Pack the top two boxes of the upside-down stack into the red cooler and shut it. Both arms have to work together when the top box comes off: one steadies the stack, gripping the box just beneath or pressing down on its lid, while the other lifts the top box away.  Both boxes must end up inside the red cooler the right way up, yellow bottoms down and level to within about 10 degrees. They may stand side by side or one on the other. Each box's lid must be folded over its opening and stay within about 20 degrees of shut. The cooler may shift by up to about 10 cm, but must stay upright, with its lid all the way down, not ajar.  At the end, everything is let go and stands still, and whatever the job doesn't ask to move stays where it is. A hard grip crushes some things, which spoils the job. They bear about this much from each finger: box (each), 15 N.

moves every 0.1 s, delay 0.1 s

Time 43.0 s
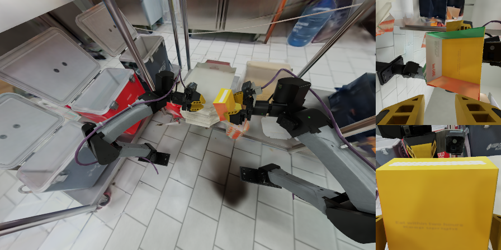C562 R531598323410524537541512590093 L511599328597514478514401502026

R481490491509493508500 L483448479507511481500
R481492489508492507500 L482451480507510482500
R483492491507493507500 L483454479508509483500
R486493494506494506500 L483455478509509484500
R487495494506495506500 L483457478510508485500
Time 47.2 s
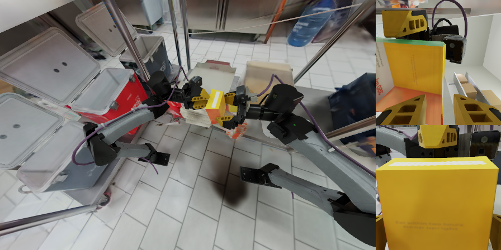C562 R522593317405510529529504596093 L516582318594490468490400502023

L510494498503498498500
L510494497503499499500
L510494496503499499500
L510493496503499498500
L508495497503499499500
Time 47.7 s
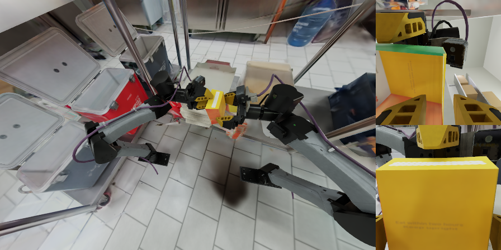C562 R522593317405510529529504596093 L519582317594490468490401501023

L506496499
L503495499503499498482
L502495499503500498482
L502495498503500498493
R500498500 L502496498
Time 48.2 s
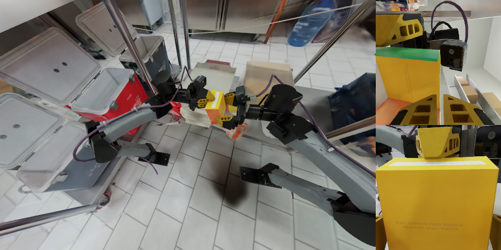C562 R522594317405510529529505596093 L520582317595490469490400501002

R500498500 L502496498
R500498500 L502497498
R500498500 L502497498
R500498500 L501497498
R500498500 L501497499
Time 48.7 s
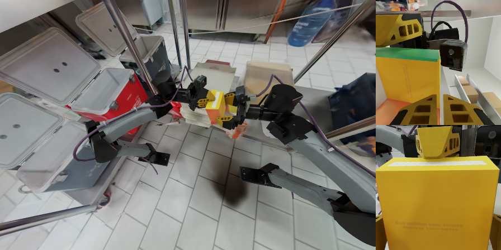C562 R522594317405510529529504596093 L520581317595490469490401500002

L501498499
L501498499
L501498499
L501498499
L501498499
R500499500500500501514 L501498499
L501498499
L501498499
hold
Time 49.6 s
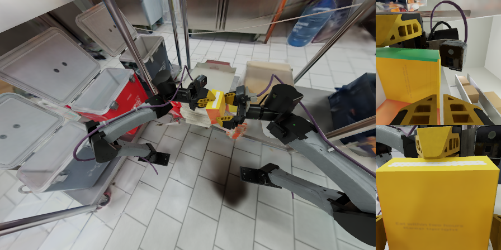C562 R522593318405510529529504596093 L520581317595490469489401499002

hold
R506499497
R513499495
R520502493
R524505490 L498499500
R525497488499500499495 L495498501
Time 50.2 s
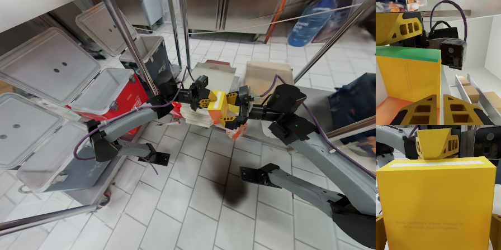C562 R526594317405508528529504596093 L522581317595490469489401499002

R522487485499499499495 L495498499
R519502484499499499495 L495498498
R519515484500498499495 L496499498
R518527484501498499495 L496499499
R510540490500502499495 L496498499499499501500
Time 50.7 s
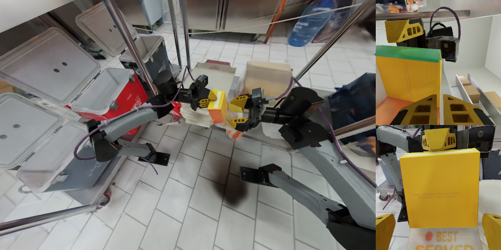C562 R535596313405509529530505595084 L521581317595490469489401498002

R502543496501506500495 L496498499498497502500
R498535500504508501495 L496498499498496502500
R492527507507512502495 L497499501498494503500
R487524513508516502495 L499500504498492504500
R490515514507515502495 L501502505498492504500
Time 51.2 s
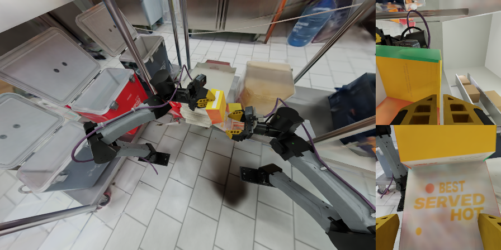C562 R532615310406510533533506594076 L519579316595490470489401498002

R486511518507518503495 L501501507498491504500
R482507521508520504495 L500499507498490504500
R484506518506517504495 L500499506499491503500
R482505521505520504495 L500497506499490503500
R477501523506523504495 L500497506499489503500
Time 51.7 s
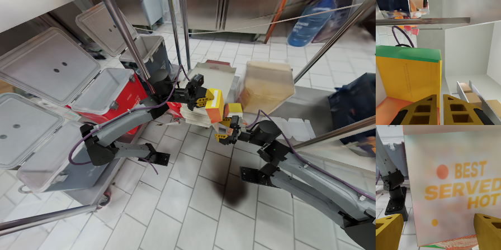C562 R523624312411510544544504589067 L518579317597493478492400498002

R482495517506519505495 L500498505499491503500
R481491519506521505495 L500498505500491504500
R480486521507524506495 L500499505500490504500
R470481516507524506495 L499499505499489504500
R468470516508525508495 L498499505499489504500
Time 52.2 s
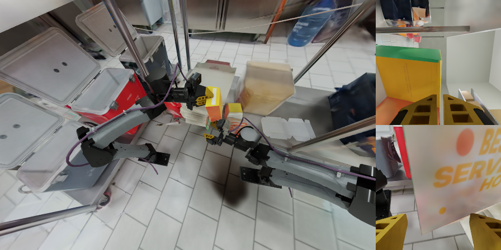C562 R509631311418512555556500583058 L518578318599495485495400499002

R474452519509527511495 L498498506499488505500
R477446517509528512495 L499499507499488505500
R482446513508527511495 L499502506499488506500
R484449510508526510495 L500506507498488507500
R490452510506526508495 L500507508498488507500
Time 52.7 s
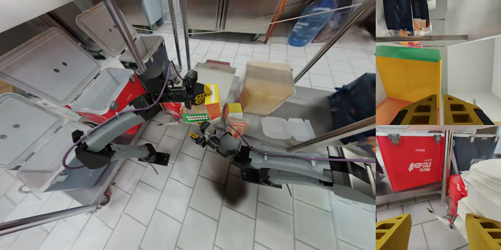C562 R495619312431502573573498569050 L516576319600498496498400498002

R494457510505526506495 L498503507499488506500
R501469510504521504495 L498502505500490504500
R504475509503520502495 L497500505500491504500
R504479507503519500495 L497500505500491504500
R501478505503516501495 L497500505500492504500
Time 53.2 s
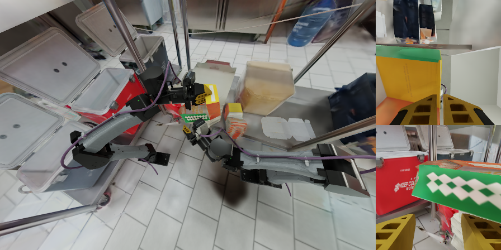C562 R492609313448495585585500552041 L516576321600502504502400500002

R502478503503515501495 L497500504500492504500
R504481504502515501495 L497500504500492504500
R503482503502514501495 L497500503500492503500
R503482502502513501495 L497501503501493503500
R504482502502513501495 L497502503500492504500
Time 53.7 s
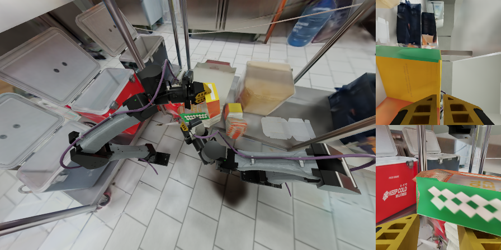C562 R491604312458493591591499542033 L515575321599503510503400500002

R503481501503514502495 L498502504500492504500
R503481501503514502495 L497502504500492504500
R503485501502512502495 L497502504500493504500
R505488502501509501495 L497502503500494504500
R505490502501507501495 L498502502501496503500
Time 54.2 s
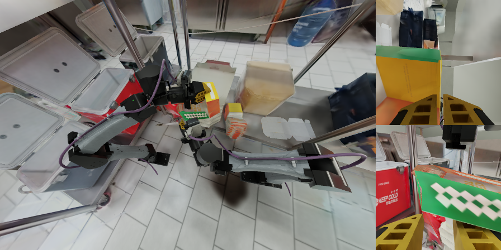C562 R491600312468490594595500532024 L514574322599505516505400501002

R503492501501505501495 L499503502501497503500
R502493501500504501495 L499504501501497503500
R501494500500503500495 L499503501501497502500
R501495500500502500495 L499503501
R500498500500502499495
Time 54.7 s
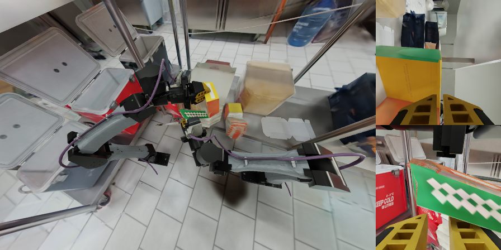C562 R493598312472489595596501528015 L514575322598507518507400501002

R500500500500501499495
R499501500500500499495
R499501500500500499495
hold
hold
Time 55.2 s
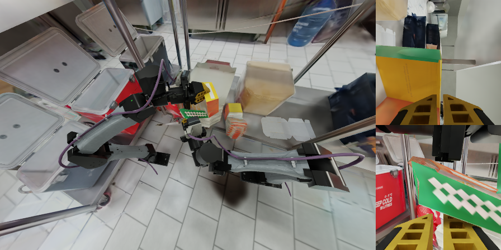C562 R493598312473489596596500527004 L514575323598507519507400500002

hold
hold
R506510489
R512518479498500500500
R519527471
R520520480
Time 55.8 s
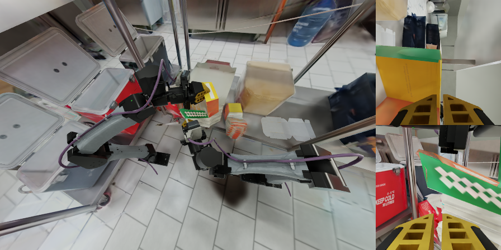C562 R492604307471491595596498529004 L514575323598507519507400500002

R534505495495503502512 L491500507502497503500
R546493507492504503512 L482500514504492505500
R556495511489503501507 L473500519506489507500
R544504510490503499500 L476497517505490506500
R540518513489502494512 L475497518506489507500
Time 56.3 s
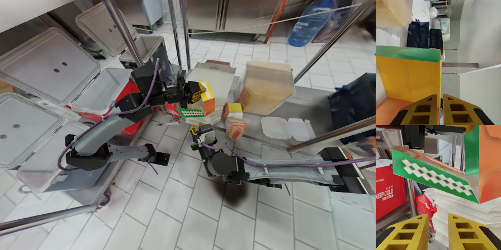C562 R506599306473496596596506527015 L508575326596510526511401497002

R538526514487502490512 L474499520506488508500
R546523516486501490506 L470502524506486510500
R539516512488500493500 L476501519505489508500
R538513510487499495512 L475501517505489509500
R537512510486498495512 L472502518505489510500
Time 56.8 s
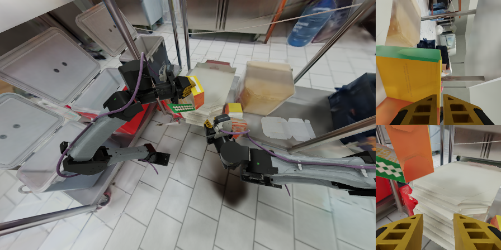C562 R520603311476510597597501524032 L499574332591515538520402492002

R544510513485499495507 L467502521505486511500
R537506509488499498500 L473501516504489509500
R536507508487499498513 L473502514504490510500
R536510509485499497512 L471504515503489511500
R544510513483500497506 L466504517503487512500
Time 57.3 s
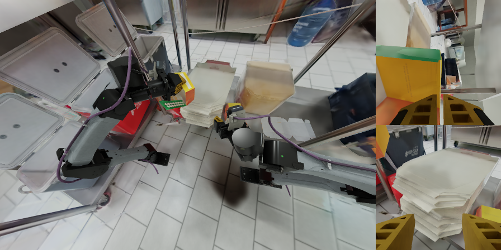C562 R533604317479525595598499522050 L489574338583521552531405490002

R535507507487499499500 L473503512503490510500
R532509506485498500511 L470504511502489511500
R531513509483498499511 L467505511502488513500
R536514514481499499506 L462504513502487514500
R534516516479499500509 L458505513502486516500
